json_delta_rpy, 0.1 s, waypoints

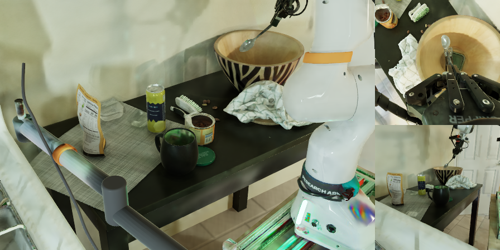R 502 -424 264, 27 28 -92, 73 -68 1, 7. Camera -423 842 855, 61 -58 -54, -69 -73 0

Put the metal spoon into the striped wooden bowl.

{"arm": {"position": {"x": 19.4, "y": -45.2, "z": -84.7}, "rotation": {"roll": 2.4, "pitch": 0.7, "yaw": -5.6}, "grip": 0.00}}
